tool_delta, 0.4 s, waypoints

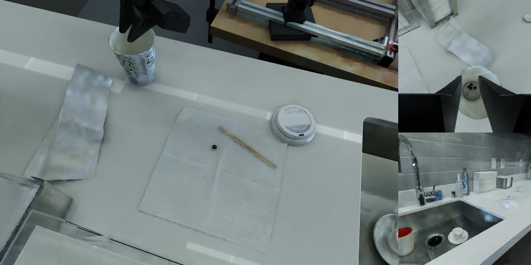R -119 371 393, -49 78 -38, -61 0 79, 24. Camera 516, 1 89 46, 100 -2 0

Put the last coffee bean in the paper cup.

R505498489500501500501
